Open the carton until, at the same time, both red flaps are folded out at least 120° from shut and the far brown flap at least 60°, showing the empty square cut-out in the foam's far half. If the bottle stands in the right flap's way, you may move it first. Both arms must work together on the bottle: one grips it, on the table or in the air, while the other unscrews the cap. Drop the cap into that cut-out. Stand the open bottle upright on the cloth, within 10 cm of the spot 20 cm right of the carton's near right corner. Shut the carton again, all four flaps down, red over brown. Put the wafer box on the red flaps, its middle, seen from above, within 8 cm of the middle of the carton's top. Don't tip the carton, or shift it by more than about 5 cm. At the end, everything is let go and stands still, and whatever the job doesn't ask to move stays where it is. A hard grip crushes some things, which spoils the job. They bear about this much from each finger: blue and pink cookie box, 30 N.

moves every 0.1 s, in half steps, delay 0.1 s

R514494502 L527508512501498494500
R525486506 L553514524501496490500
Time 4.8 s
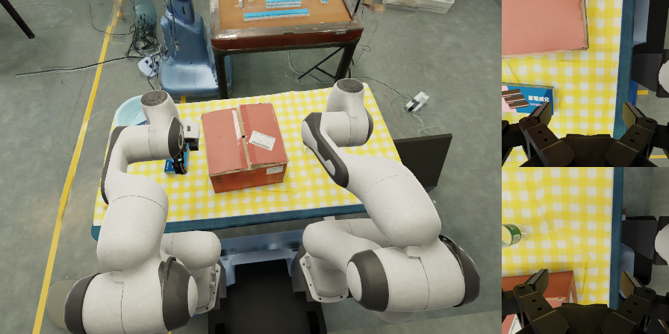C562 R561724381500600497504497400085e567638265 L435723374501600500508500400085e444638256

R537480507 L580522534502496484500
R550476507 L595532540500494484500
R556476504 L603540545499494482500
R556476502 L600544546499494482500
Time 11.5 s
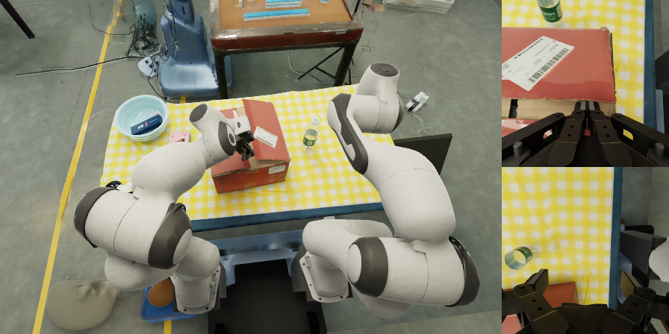C562 R580714385500600498505497400085e567637268 L497739394548587511522501402001e441630286

L587406524497504504499
L592424533494502515499
L589442539493502521499
L573466539493502521499
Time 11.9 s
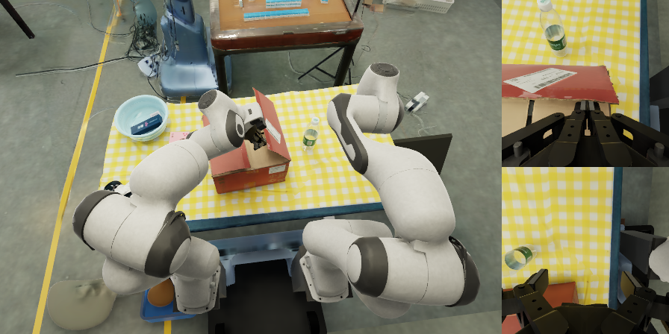C562 R580714385500600498505497400085e567637268 L511722397548587513522502402001e442630285

L570486546491504523499
L569498554488502525499
L563502553488502525499
L567506556489502523499
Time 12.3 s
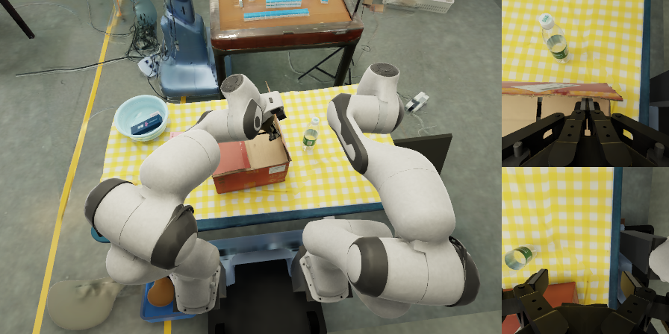C562 R580714385500600497505497400085e567637268 L521718401540591511522503402001e445630292

L567510556489502523499
L547516551488502527499
L529522549488502531499
L484530542489500537499
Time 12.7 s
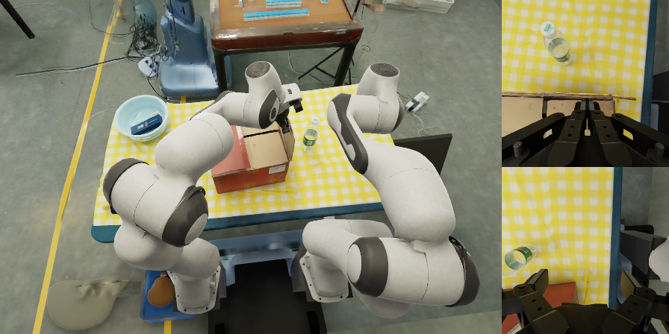C562 R580714385500600497505497400085e567637268 L529717406532595508521502402001e449631301

L444536537488500541499
L435534529489500537499
L420534525488500539499
L412534522490500541499
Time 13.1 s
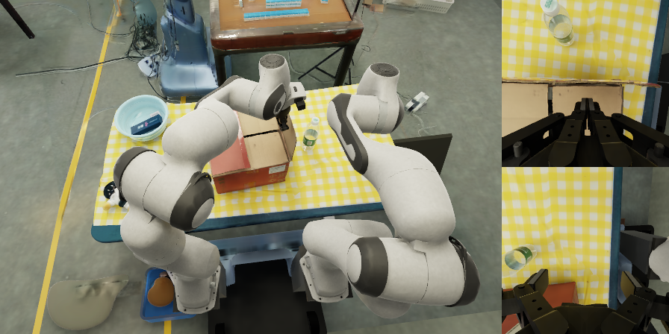C562 R580714385500600497505497400085e567637268 L524721409515599504520501402001e451632308

L425530520491498537499
L422536521490498539499
L418542523490498543499
L430540522491500537499
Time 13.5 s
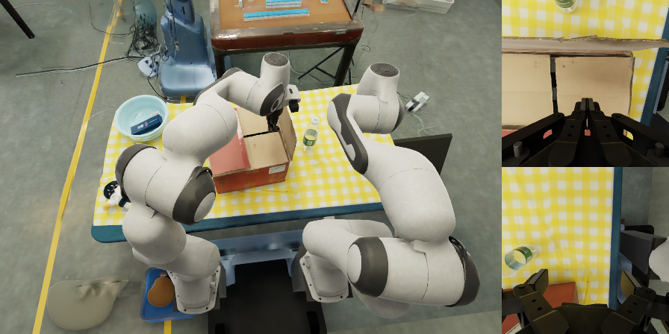C562 R580714385500600497505497400085e567637268 L512725410498600500520501402001e452633311

L438556522491498535499
L442570522491498535499
L445574520491498535499
L453576520491500533499
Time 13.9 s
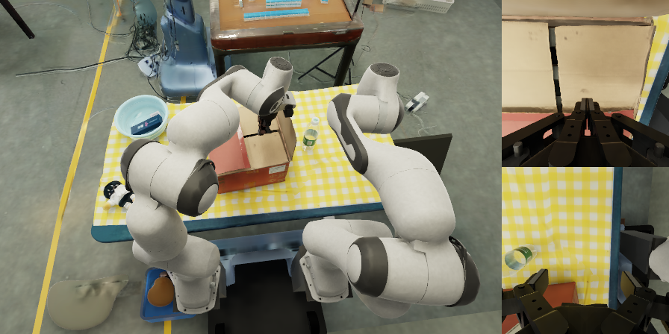C562 R580714385500600497505497400085e567637268 L503732411482598497520501402001e453634316

L463568519492500529499
L471558518494500525499
L477548517497498522499
L482538516497498518499
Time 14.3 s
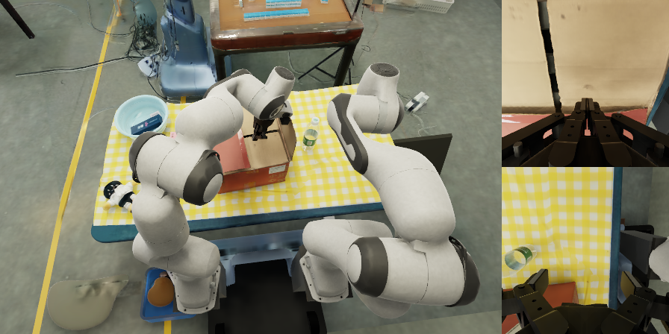C562 R580714385500600497505497400085e567637268 L498742412471596494520499402001e455637322

L482530514497500518499
L484522514498500516499
L484520514498500514499
L486520514501500510499
